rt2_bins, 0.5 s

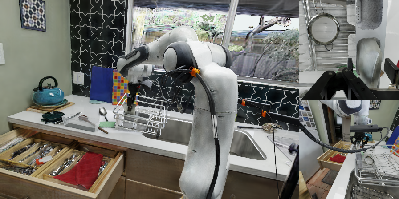R 561 -228 155, 10 -1 -100, -54 84 -6, 55. Camera -118 477 500, 59 -76 -28, -77 -63 10

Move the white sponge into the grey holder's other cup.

0 117 123 187 128 129 128 0
